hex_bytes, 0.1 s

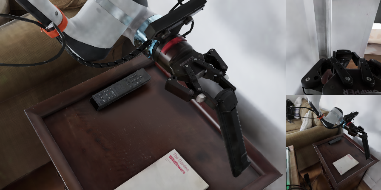R 155 550 439, 66 11 -75, -75 0 -66, 50. Camera 784, 0 78 63, 100 0 0

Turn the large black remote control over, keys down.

7E28037FF7FB7CD7FFE38
